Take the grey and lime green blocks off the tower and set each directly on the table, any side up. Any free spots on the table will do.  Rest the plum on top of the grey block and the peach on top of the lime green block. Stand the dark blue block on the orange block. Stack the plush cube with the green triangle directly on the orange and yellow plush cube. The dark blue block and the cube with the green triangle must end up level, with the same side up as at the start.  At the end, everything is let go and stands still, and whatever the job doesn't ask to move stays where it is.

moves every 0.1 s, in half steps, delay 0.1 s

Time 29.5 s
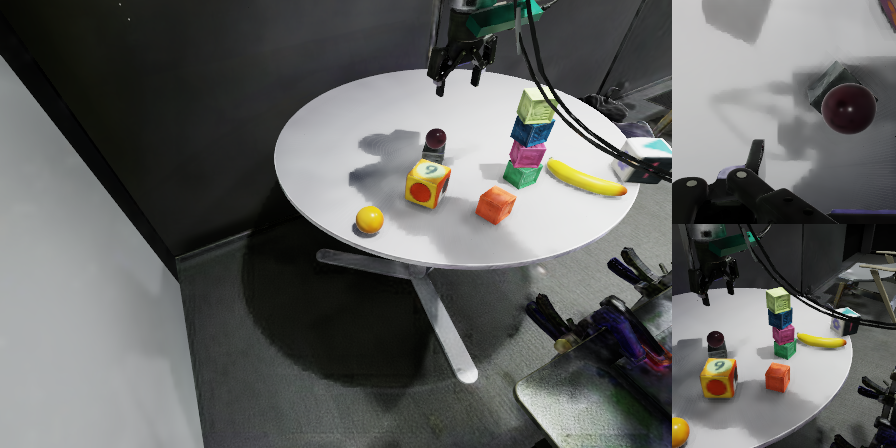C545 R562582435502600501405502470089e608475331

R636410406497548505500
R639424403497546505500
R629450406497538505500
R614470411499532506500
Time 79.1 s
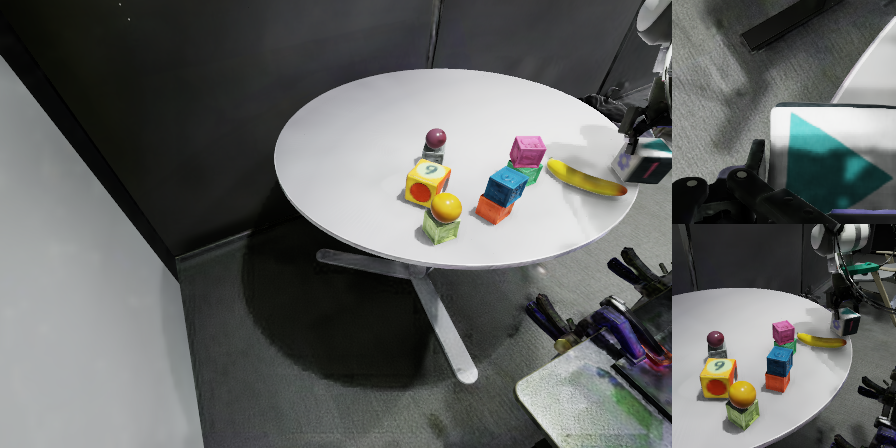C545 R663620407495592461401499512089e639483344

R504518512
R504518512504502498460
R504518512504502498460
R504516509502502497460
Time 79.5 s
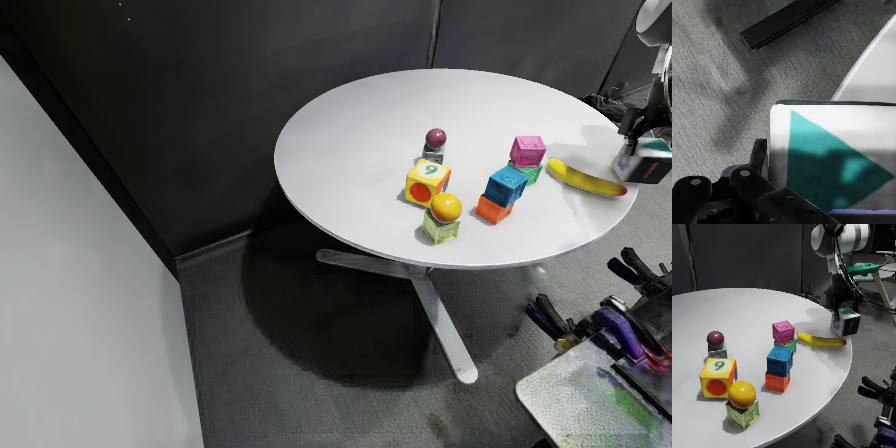C545 R663621408495592462401499512076e639483344

R504512505501500498460
R504514505501500498460
R504514505501500498460
R504514505501500498460
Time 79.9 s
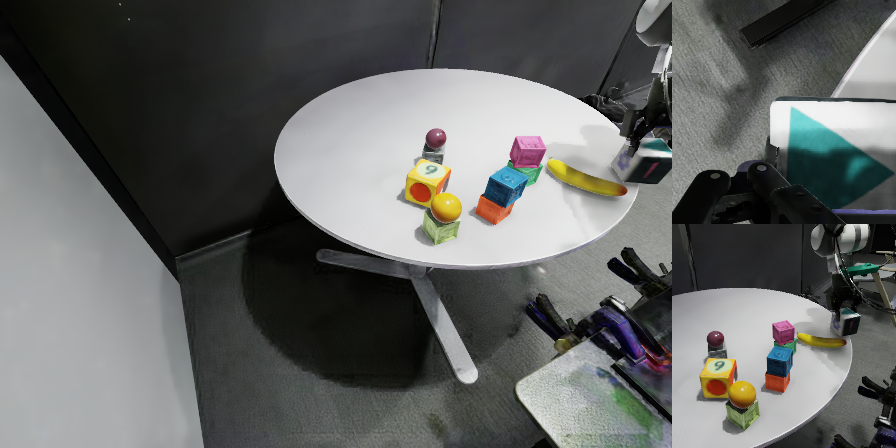C545 R663621408495592462401499512073e639483344

R504514505
R504514505
R504514505
R504514505
R504514505
R504514505
R504514505
R504514505
R504514505
R504514505
R504514505
R504514505
R504490505
R502468504
R492420502501494498490
R481374500499488497490
R446340492498480499490
R415324485497472498490
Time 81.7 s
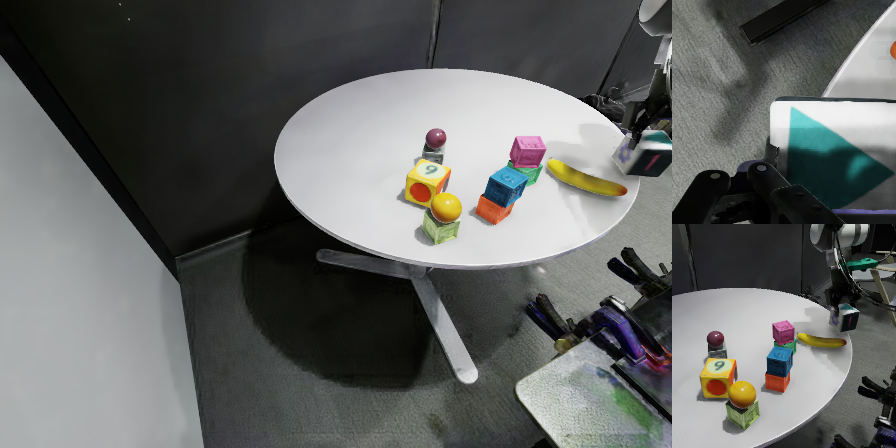C545 R661611410495593463400499510073e637479340

R378340476498464496490
R357364465498460496490
R345398458496456495490
R342422455496456495490
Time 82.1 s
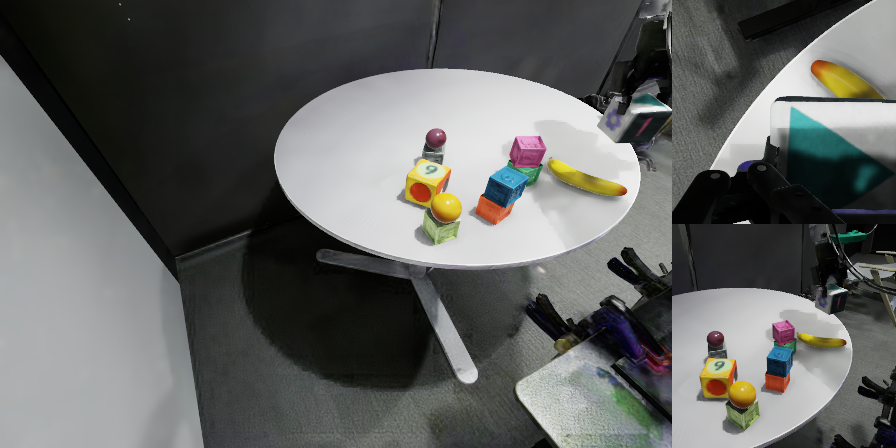C545 R643593412500593464400498494073e632470332

R343442456495454492490
R346454460496454491490
R348464464498454492490
R349470467498452492490
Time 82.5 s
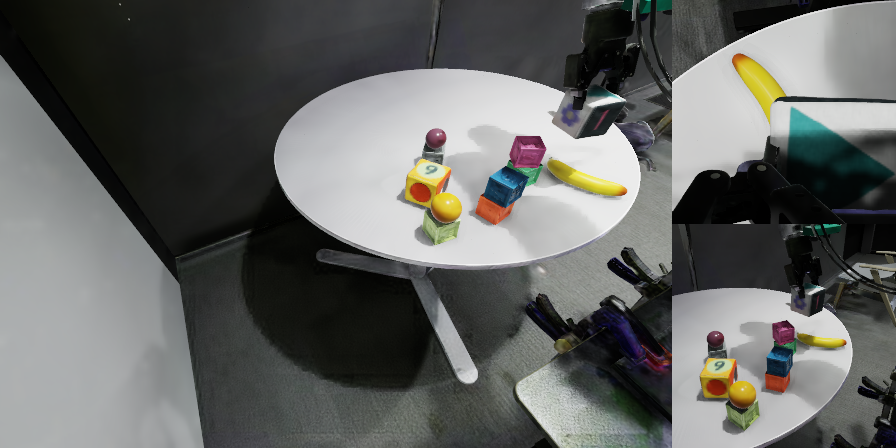C545 R611586408509593465406497467073e623467327

R351476471498452492490
R351480478498452492490
R350490487498454492490
R349500493498456492490
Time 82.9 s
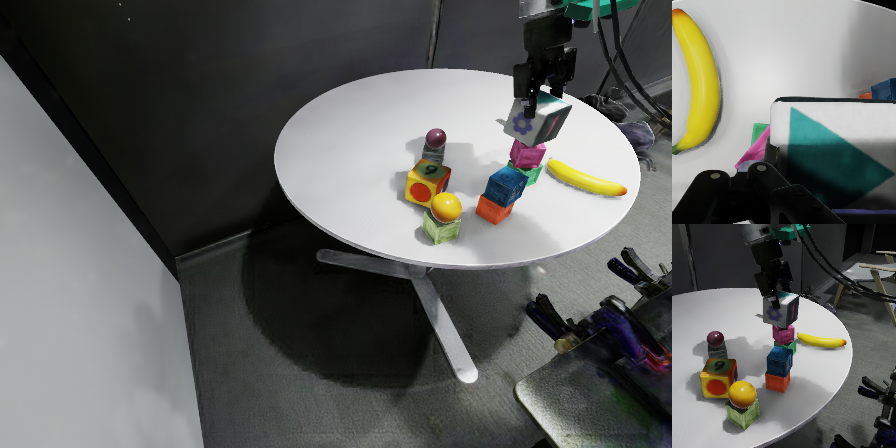C545 R588585404516594469415497448073e616467325

R348514497498458492490
R348522502499460490490
R356530504499466490490
R364532507499470490490
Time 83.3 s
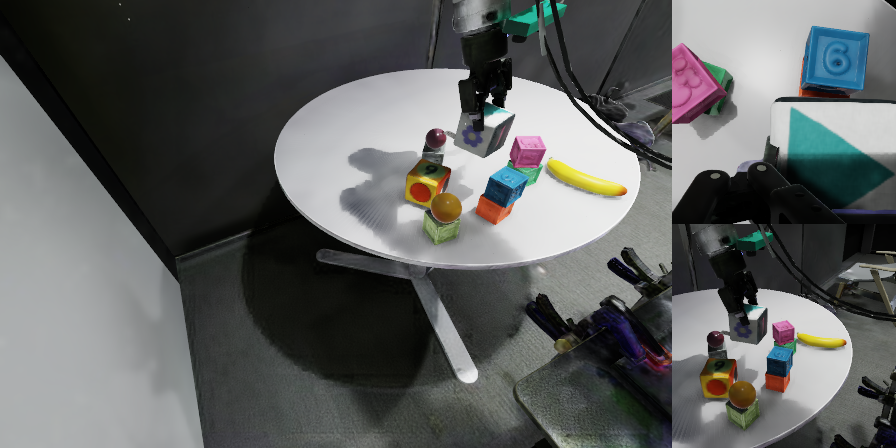C545 R559588401523594474429498429073e605473328

R388536510499478490490
R407536513499484490490
R444536514499490490490
R473536516502494489490
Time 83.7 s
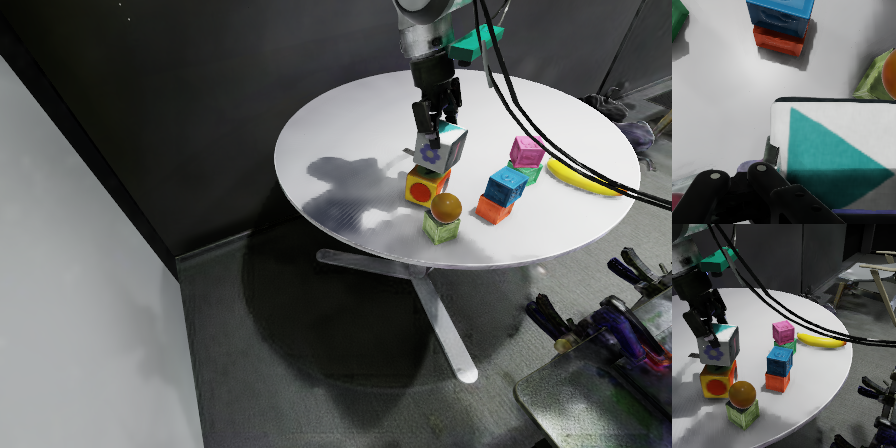C545 R542594400525594476437497423073e597481332

R497520517502498489490
R506504513502498489490
R509492513503498492490
R509484508503498492490
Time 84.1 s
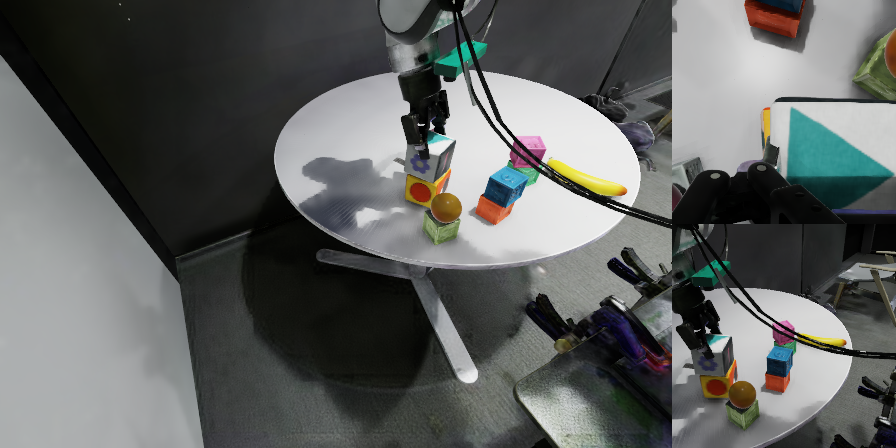C545 R539600401526593475438497422073e594487335

R510484506503498492490
R511484505501498491490
R510488504503500492490
R506492501501500494490
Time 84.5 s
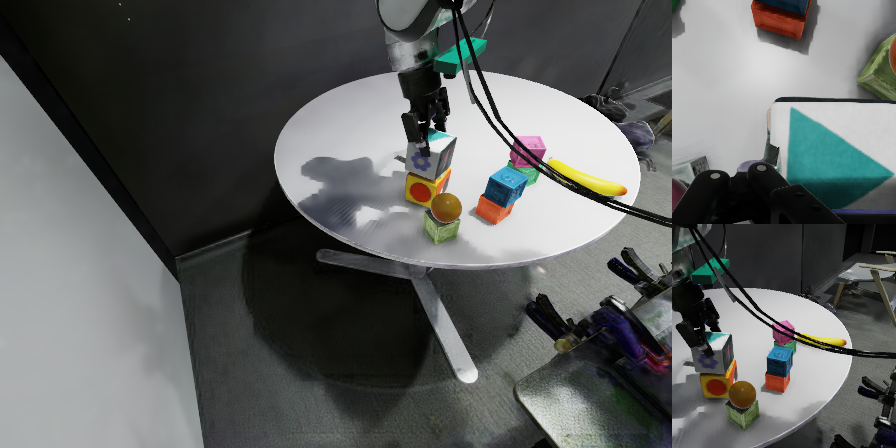C545 R540598402528593476438499421073e594487335

hold
hold
hold
hold
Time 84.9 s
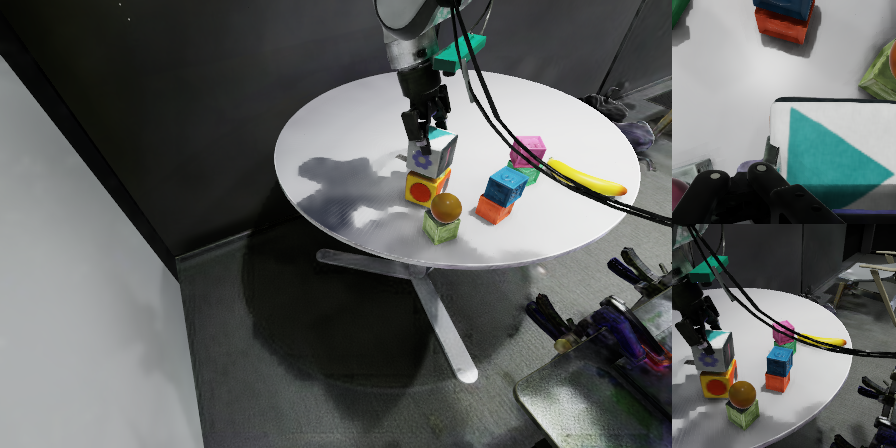C545 R540598401530592476438500421073e593487335

hold
hold
hold
hold
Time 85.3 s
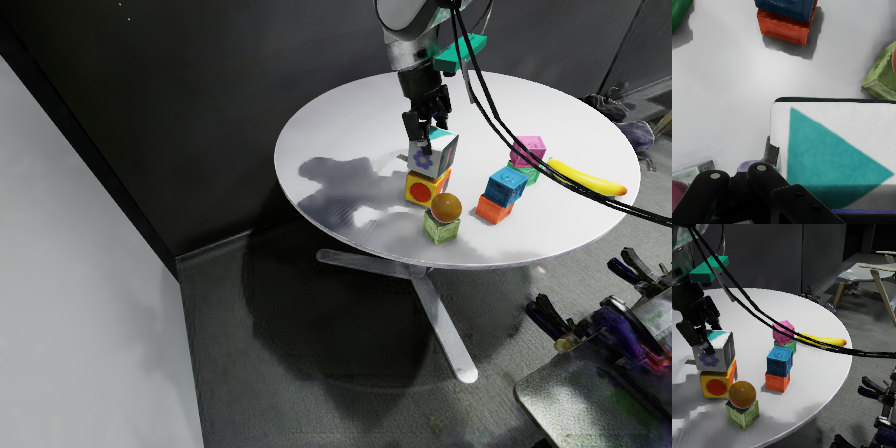C545 R541598402530592477438500422073e593487335

hold
R497506501
R498512503
R498512503
R498516503
R498518503
R497516505
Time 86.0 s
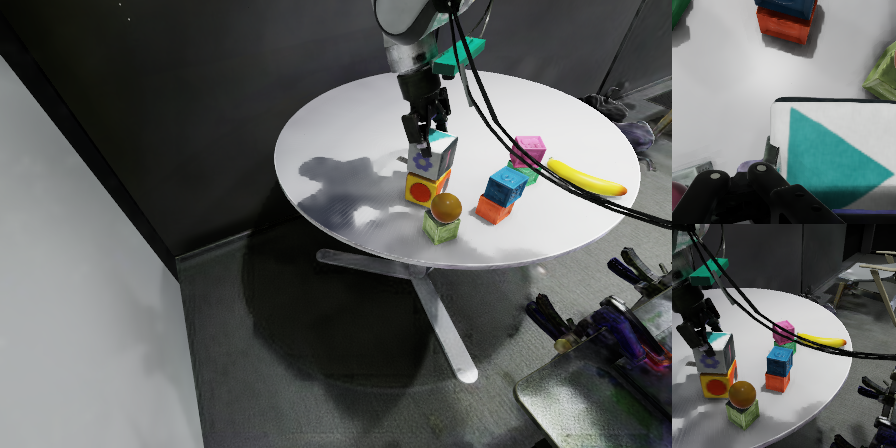C545 R541600402531592476438500422073e593488335

R497516505
R495518504
R497518505
R497524505
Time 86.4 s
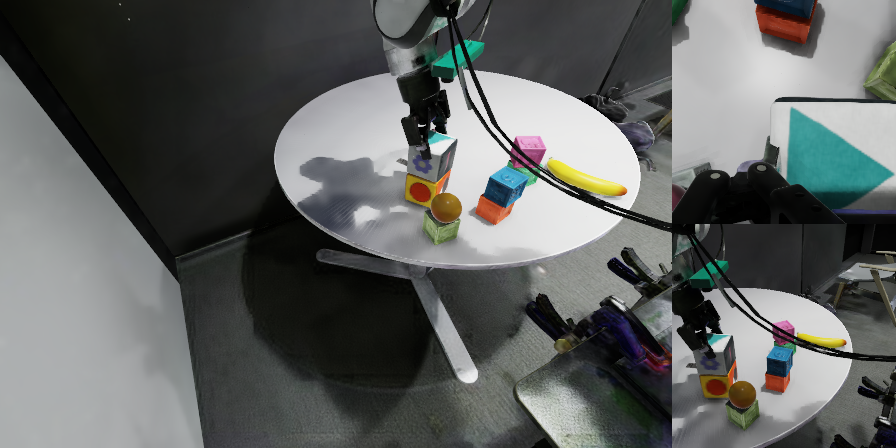C545 R541600402531592476438500422073e592489336

R497530505
R497530505
R500500500500500500490
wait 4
R501502498500500500516
R501502498500500500516
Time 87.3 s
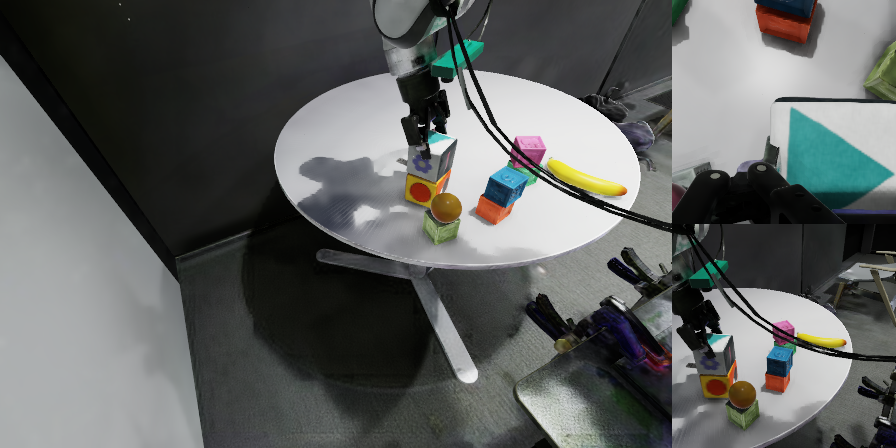C545 R541600402531592476438500422073e592489336

R501502498500500500516
R500502500500500500510
hold
hold
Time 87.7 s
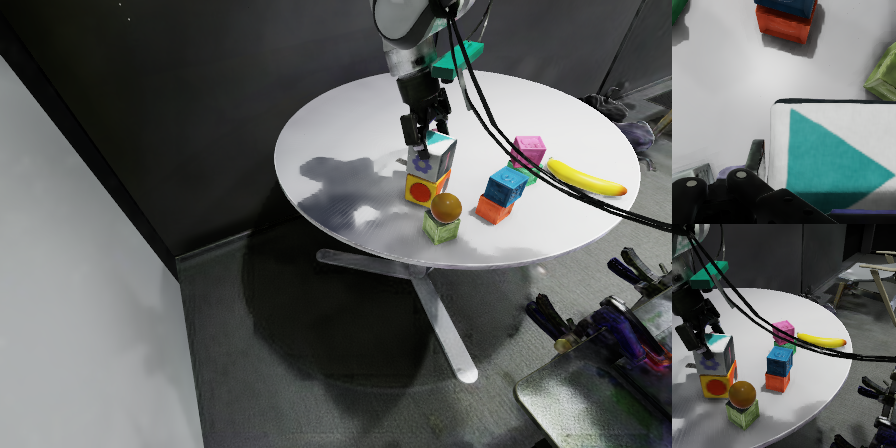C545 R541601402531592476438500422089e592489336

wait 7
R500488500
R500476500
R500456500
R502436497
R504412493
R505394492
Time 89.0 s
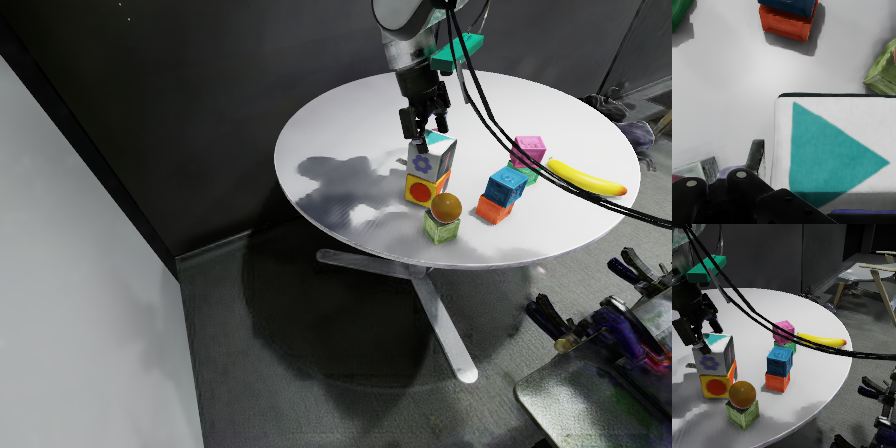C545 R540595403531592476438501422089e593487335

R505398489
R506410487
R504442486
R505470484
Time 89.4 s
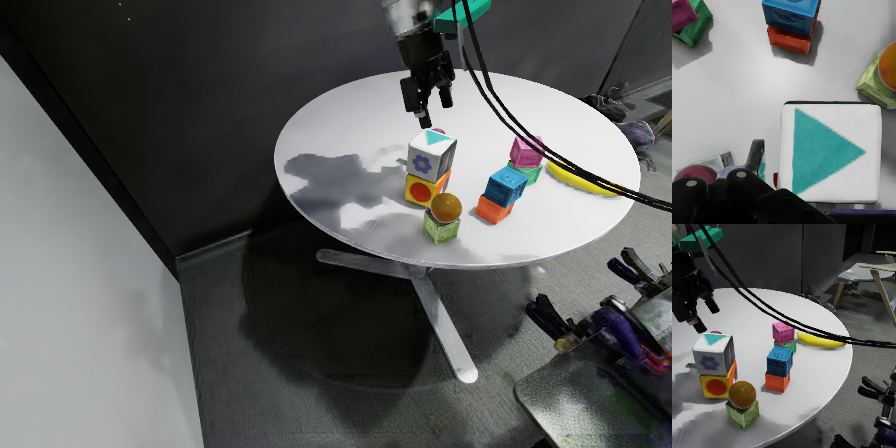C545 R540581404531592478437502422089e594484332

R502488485494498501500
R502496485494498501500
R502496485494498501500
R502496485494498501500
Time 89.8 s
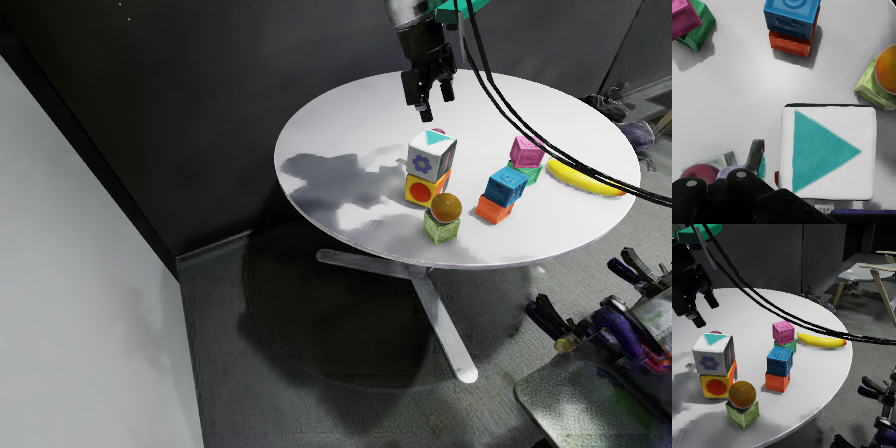C545 R540580403532592478437502422089e594483332

R503496488494498501500
R502496489
R500498493
R500498496
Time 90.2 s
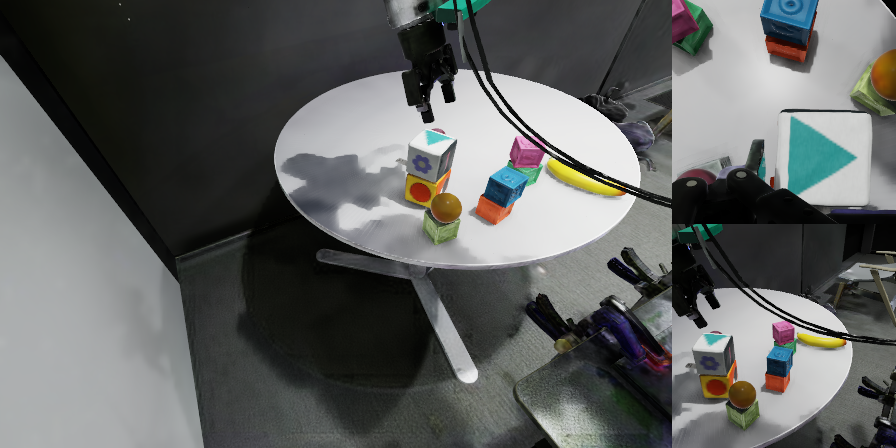C545 R541580402532592476438501422089e594483332

R501498498
R501498498
hold
hold
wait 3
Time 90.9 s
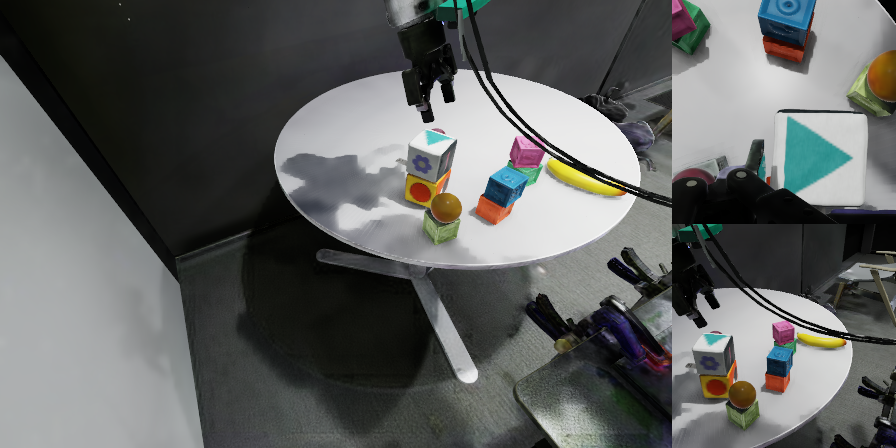C545 R541580402531592476438500421089e594483332

hold
hold
hold
hold
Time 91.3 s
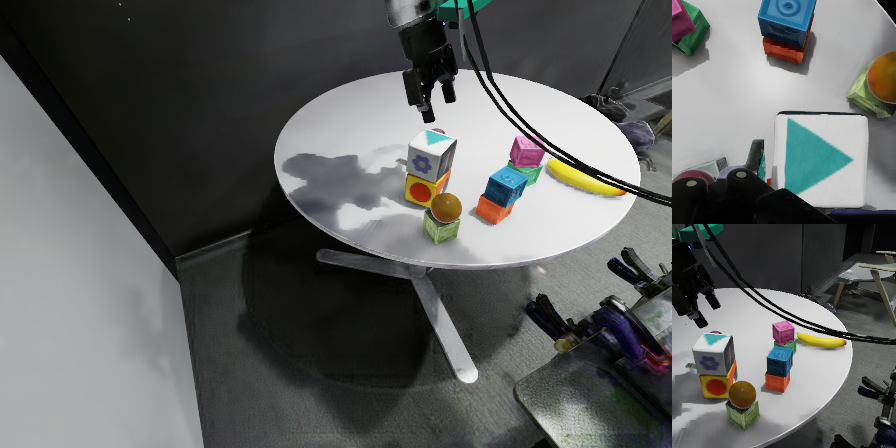C545 R541580402531592475438500421089e595482332

hold
hold
hold
hold
